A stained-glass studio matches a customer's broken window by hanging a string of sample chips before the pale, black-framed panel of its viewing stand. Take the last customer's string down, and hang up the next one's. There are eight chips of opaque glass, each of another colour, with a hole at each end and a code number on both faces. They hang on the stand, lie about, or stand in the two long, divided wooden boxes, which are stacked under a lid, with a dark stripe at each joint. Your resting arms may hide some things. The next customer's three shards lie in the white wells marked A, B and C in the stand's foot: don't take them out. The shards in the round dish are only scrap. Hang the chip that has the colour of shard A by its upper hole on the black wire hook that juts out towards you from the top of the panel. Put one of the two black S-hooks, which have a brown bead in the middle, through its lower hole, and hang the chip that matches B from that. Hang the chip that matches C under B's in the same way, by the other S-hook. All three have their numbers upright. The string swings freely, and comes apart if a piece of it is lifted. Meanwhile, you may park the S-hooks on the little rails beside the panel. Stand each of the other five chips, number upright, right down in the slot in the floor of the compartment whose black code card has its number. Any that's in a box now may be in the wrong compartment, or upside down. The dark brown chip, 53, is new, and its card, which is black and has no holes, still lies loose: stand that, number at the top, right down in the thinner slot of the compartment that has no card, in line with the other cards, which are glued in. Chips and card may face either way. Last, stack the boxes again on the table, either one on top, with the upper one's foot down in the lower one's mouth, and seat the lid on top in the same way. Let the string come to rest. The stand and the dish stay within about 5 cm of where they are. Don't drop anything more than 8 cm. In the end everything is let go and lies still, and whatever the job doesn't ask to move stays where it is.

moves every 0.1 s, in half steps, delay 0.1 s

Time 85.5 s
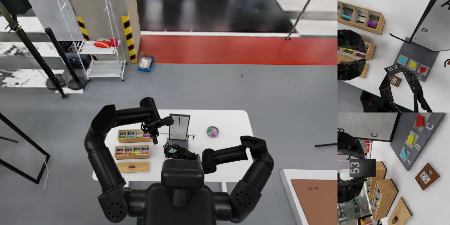C556 R496794380444552565422493438043e609722336 L479780383500600500535500406018e429672345

R456512502525520511490
R456510502525522511490
R456510502526522512490e432590483
R458508503525520511490e433586476
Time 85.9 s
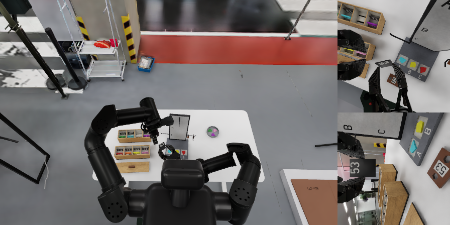C556 R489794382451534580415499448043e599734336 L479780383500600500535500406018e430672345

R475512502513512506490 Le507492498
R477506502512510508490 Le507492498
R479500509515514507490
R475506502513512506490
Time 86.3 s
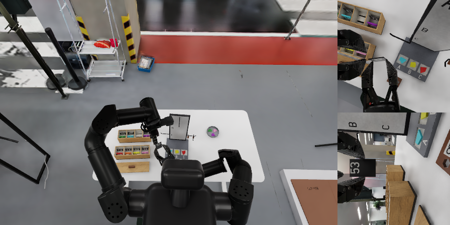C556 R484794383457522588410500456043e590745333 L479780383500600500535500406018e430671345

R482504503512508505490
R486504504510508504490
R486502504509508505490
R485502502509508505490e474534472
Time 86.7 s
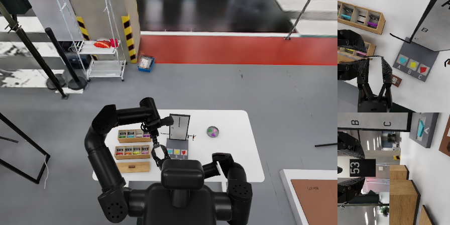C556 R480794384462513591408500461043e582751330 L479780383500600500535500406018e430671345

R487504502509510505490e475536468
R493506502505508504490
R497504500
R502500501
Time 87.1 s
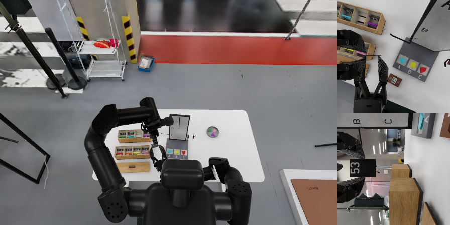C556 R479795385465508593406500465043e578755326 L479780383500600500535500406018e430671345

hold
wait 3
L500516500
L500532500
L497542500
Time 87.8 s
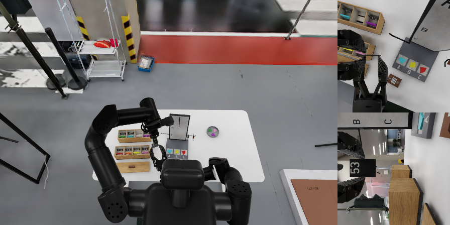C556 R479795385466508594406500465043e578755326 L479782383500600500534500406018e430673346

L497540500
L497524500499500502482
Re506508490 L499510502499500502482
Re506508490 L499502504500500500488
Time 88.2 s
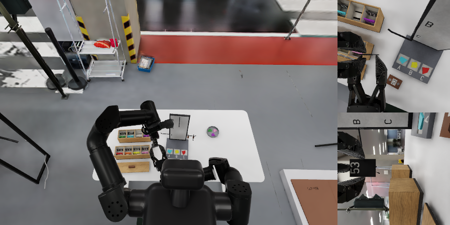C556 R479794385466508594406500466043e579756326 L479787384500600500534500406002e431675347

hold
hold
hold
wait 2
R499500502500500500518
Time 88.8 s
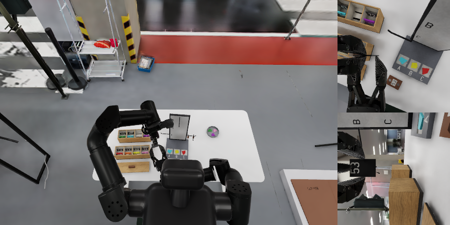C556 R479795385466509594406500466043e579756325 L479787384500600500534500406002e431676347

R500500500500500500518
R500500500500500500516
R500502500500500500508
hold
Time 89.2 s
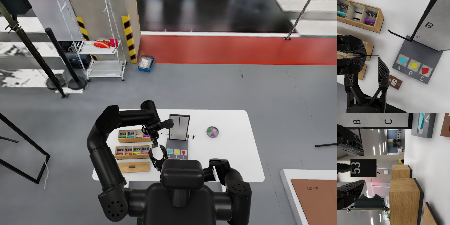C556 R479794385466508594406500465059e579757325 L479787384500600500534500406002e431676347

hold
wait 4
R505498486
R510496474
R519504460493498499500 L496500510
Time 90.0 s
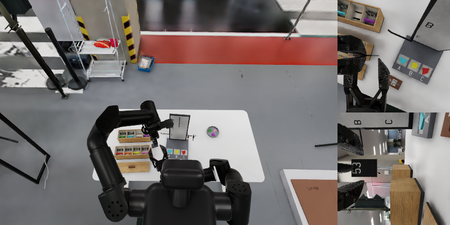C556 R480794382465509593406499465060e582756324 L479787384500600500534500406002e431676347

R522510456486496498500 L492502522
R527518466474496499500e552496489 L471504539501504498499
R528520480467496501500e556490490 L453506544500510497499
R519510493479498503500 L462504528500506497499
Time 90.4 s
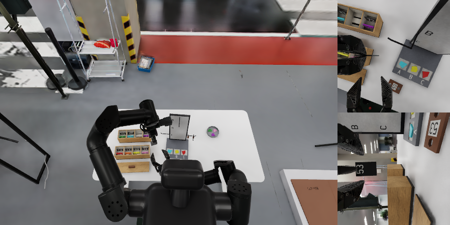C556 R485798375463525590407493463060e589755323 L473788391502600500530500405002e429676346

R514506493483496501500 L462504528501508498499
R515512492479496500500 L455504540500512497499
R519510493479496500500 L442506548500512497499
R519510493477496502500 L441506549501510496499
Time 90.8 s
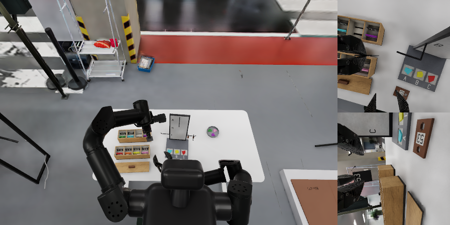C556 R487801373460536584408488462060e595753323 L466788398504600500522499402002e425677345

R522512493476496500500 L442506548501510496499
R519510493477498502500 L440506548501512496499
R519508493477498502500 L441506549501512496499
R518512492476496500500 L440508548500510497499
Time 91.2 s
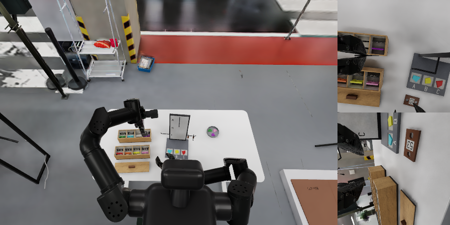C556 R491805371458552574409479463060e602748324 L454789410508600500511500401002e421680344

R520510496479496500500 L442508548500510497499
R522512493473496500500 L450520539503510497499
R528518490467494501500 L457532534501508498499
R529514494467494501500 L475526513
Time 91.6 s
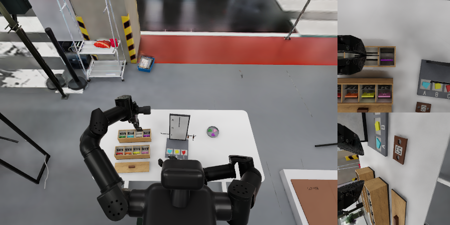C556 R495809368455565561411472465060e607743325 L446791417511599501504500400002e420683344

R531514492467496501500 L490512505
R528514492467496501500e531472498
R531516492467494501500
R532516496466496502500
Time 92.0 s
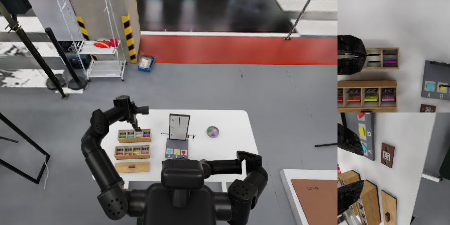C556 R500813363452578540413462470060e612737325 L445793418510599500504500400002e420686345

R533516499467496501500
R520510504482498500500
R519508506486498498500
R515512492480496499500
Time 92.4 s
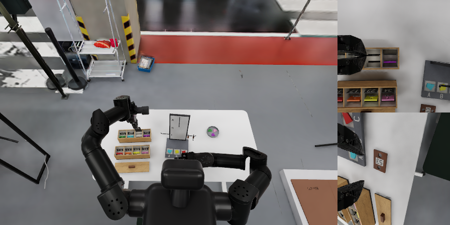C556 R504817361451584523414456475060e615733327 L445793418510599500504500400002e420686345

R517508502484498500500
R513506503487498499500
R513508498487498499500
R513506501487498499500
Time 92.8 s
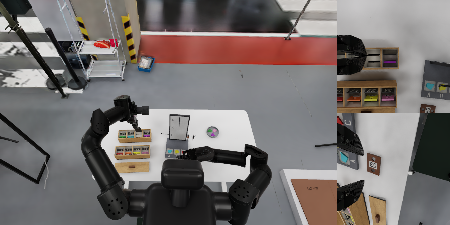C556 R507819361451586513414454478060e615731328 L445793418510599500504500400002e420686345

R513508498487498499500
R510506501489498501500
R504502501473536503500
R503500503456574504500
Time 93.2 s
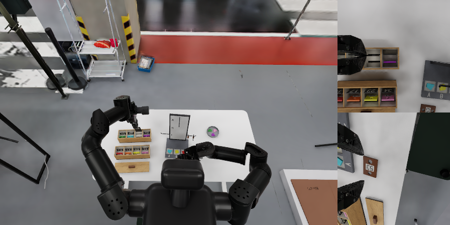C556 R509819361450587506413451493060e615732327 L445793418510599500504500400002e420686345

R502504494449586506500
R501504490449586506500e508556448
R498500490449586506500e499558449
R495498488448588508500
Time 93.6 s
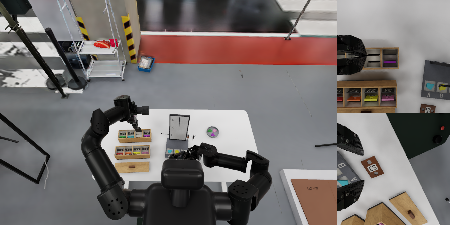C556 R510820361451587507434458562060e615740320 L445793417510599500504500400002e420686345

R494498489450586509500
R492496491450586509500
R494496495450588509500
R490494496450588509500
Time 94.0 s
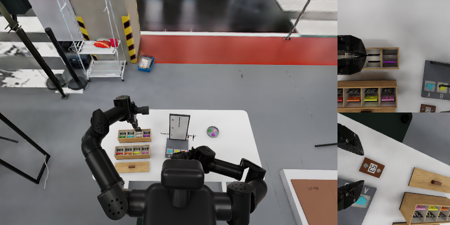C556 R510820360451587506498491600060e609752313 L445793417510599500504500400002e420686345

R491494498471550506500
R490492499492514503500
hold
R497498497
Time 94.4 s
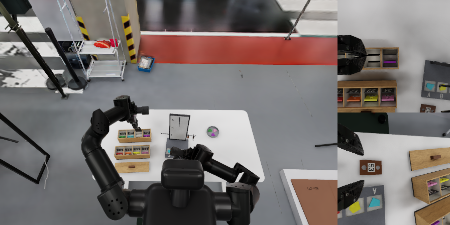C556 R509820360451587506512500599060e604757311 L445793417510599500504500400002e420686345

hold
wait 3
R484520500500498500494 L497502503
R472540502500498500494 L493502508500498497499
R473544500499498502495 L495506506
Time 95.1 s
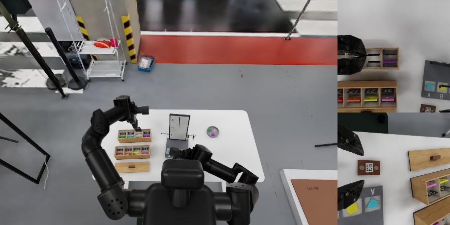C556 R505824361450586506511499599055e602758311 L444793418511599500504500400002e420686345

R480538499 L497508503
R490532499 L498514499
R491526498 L497518497
R497516500500500497460 L497526497
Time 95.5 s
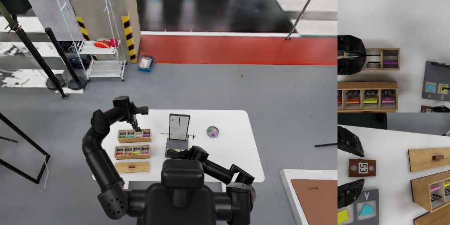C556 R503829361450586505511500599054e599760310 L444796418511599500504500400002e420688346

R498506499500500500460 L497532497
R500500500500500500460 L500530500
R502502501500500500460 L504526501
R500484500500500500460 L505516504
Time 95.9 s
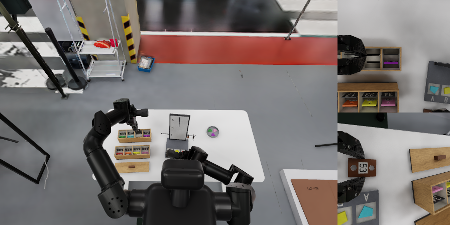C556 R503830360450587505511500599044e598760311 L444802418511599500505500400002e421691346

R500470500500500500460 L503508503
R499464502 L502504504
R500472506 L503502503
R500478503 L502502501
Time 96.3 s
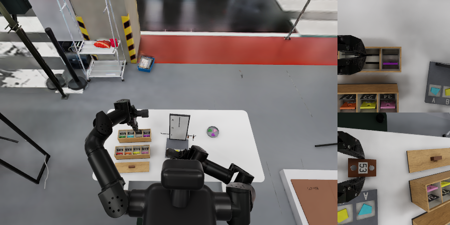C556 R503824360450587505510500599044e599759312 L444803418511599500505500400002e421692347

R500484503
R502490501 L500502503
R502496501 L499504504
L497506503
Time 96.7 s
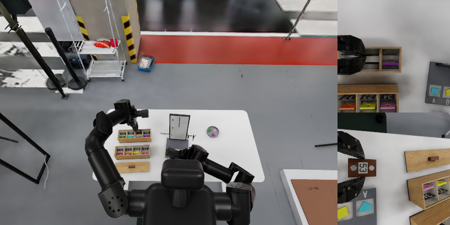C556 R503823360450587505510500599044e599759312 L444803418511599500505500400002e421693347

L497506500
L496506499
L493508499
L493508499
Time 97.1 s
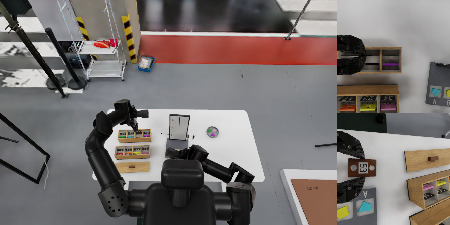C556 R503823360450586505510500599044e599759312 L444804418511599500504500400002e421693347

L496508499
L496504499
L496502499
hold
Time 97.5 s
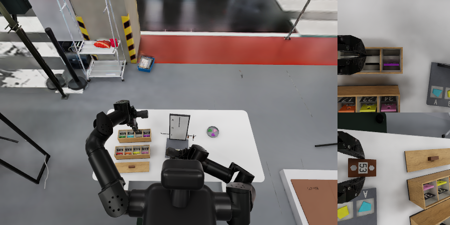C556 R503822361450586507511499599044e599760309 L443805418511599500505500400002e422694348

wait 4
R492492503505508507490 L503508500500500503499
R484484510511514515490 L508514499500500506499
R476480506513520522490 L513522498499500510499
R476480506516522524490 L515524498499500513499
R473478503517522526490 L514526496499502510499
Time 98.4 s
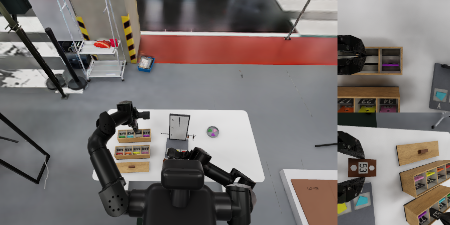C556 R498817364439576524526490596044e599764299 L444809418504600501505500400002e425696349

R473480503515524526490 L511526496498502509499
R473480503515524526490 L508520499
R473478503515524526490 L506512502
R475478502515522526490 L504504501500500500514
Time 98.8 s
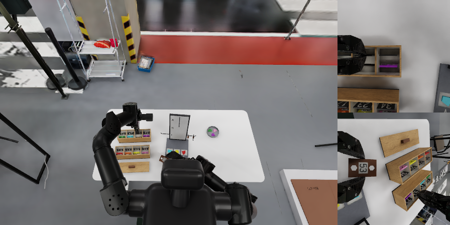C556 R492811367432560543543485589044e598768284 L445813418500600500505500400003e429697351

R475478505516522527490 L506500500500500500507
R475482505516524524490 L506496500500500500505
R476486503514524523490 L506492502
R472482502515522526490 L506462502
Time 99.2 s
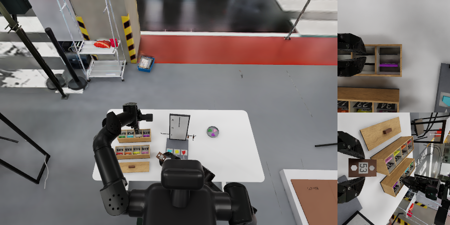C556 R487805369431540561560483578044e593770271 L444812418500600499505499400008e428695350

R475484505515522526490 L507436504
R475486505514522523490 L522436484495494496511
R476488503513522522490 L537452461488488495511
R480494499508514515490 L534472464490492496508
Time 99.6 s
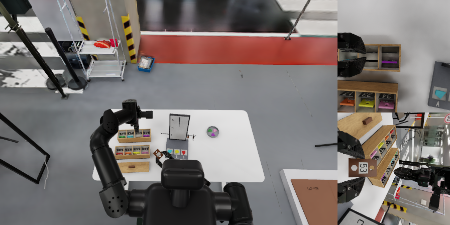C556 R483801372436522574573486567044e588771265 L447803413501600494510494401015e427690349

R483496498507510514490 L537470466491490495500
R485490502508512515490e485504508 L542466455487486494500
R480490501508514515490e481506513 L546460450485486493500
R483494498508508509490 L532472469491492495500
